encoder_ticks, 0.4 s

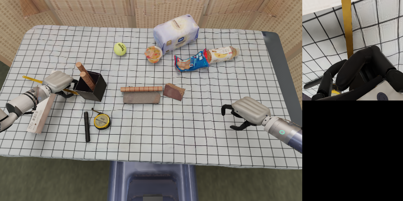R joints 46 -60 -31 -92 -88 70 26, 302 -293 120, -22 46 -86, 90 43 0, 45, tips -9 86 126, -20 126 145, -22 77 84, -37 81 73, -51 82 59. L joints -41 -90 20 -24 97 54 -44, 456 384 40, -10 -28 -96, 94 -34 0, 17, tips -4 94 118, 16 112 144, 16 79 82, 31 83 70, 47 86 60. Camera 142 7 739, 36 1 -93, 1 -100 -1
2569,1360,1696,998,1052,2849,2346,45,-9,86,126,-20,126,145,-22,77,84,-37,81,73,-51,82,59,1579,1020,2274,1776,3148,2665,1542,17,-4,94,118,16,112,144,16,79,82,31,83,70,47,86,60

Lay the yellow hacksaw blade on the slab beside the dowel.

2569,1360,1696,998,1052,2849,2346,50,-9,87,125,-20,126,145,-22,77,84,-37,81,73,-51,82,59,1581,1023,2271,1767,3144,2664,1553,8,-5,94,117,16,110,143,16,79,82,31,83,70,47,86,60
